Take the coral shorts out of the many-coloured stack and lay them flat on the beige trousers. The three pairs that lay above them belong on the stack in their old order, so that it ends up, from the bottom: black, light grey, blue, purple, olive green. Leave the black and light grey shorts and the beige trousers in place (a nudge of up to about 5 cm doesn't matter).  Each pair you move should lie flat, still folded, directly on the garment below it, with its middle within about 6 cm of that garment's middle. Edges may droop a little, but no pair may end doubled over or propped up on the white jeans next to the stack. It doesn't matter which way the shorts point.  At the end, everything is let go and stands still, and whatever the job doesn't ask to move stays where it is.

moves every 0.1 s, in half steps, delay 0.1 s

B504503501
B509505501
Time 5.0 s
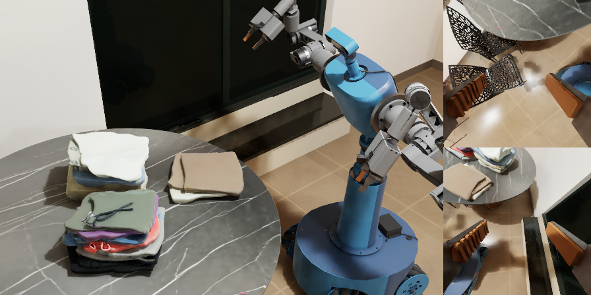C534 R533731789433569472447482583068 L604742555455588486512521597069 E500533

B513507501
B516509501
B516510501
B516510500
B516510500
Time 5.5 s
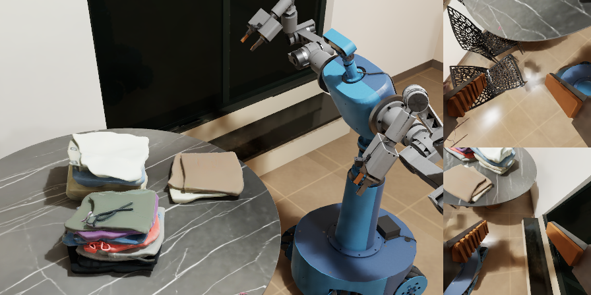C534 R530731785433569472446482582068 L602742552456588486512521597069 E500533

B517509501
B517509501
B517509500
B517510500
B516510501
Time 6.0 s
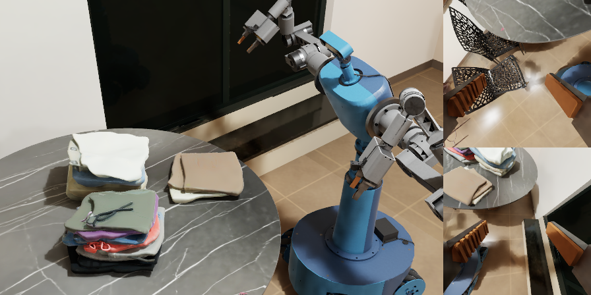C534 R526731781433569472446482582068 L598742547456588486512521597069 E500533

B516510501
B516510501
B516510501
B517510501
B517510500
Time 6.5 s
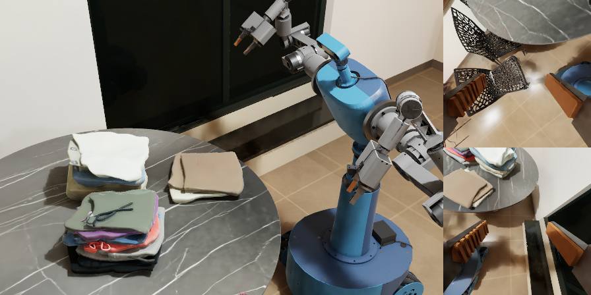C534 R522731776433569472446482582068 L595742542456588486512521597069 E500533

B517509500
B517509501
B516509501
B516510500
B516510501
